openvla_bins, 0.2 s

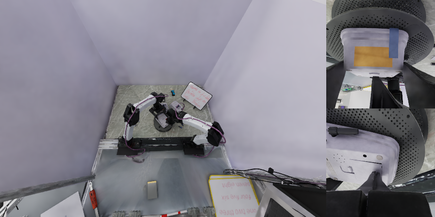R 39 129 915, -22 17 96, 57 82 -1, 0. L -26 70 944, 8 62 78, 76 -54 35, 85. Camera 972, 3 -50 -87

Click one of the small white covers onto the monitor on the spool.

129 126 123 126 130 127 0 128 128 128 129 128 128 116
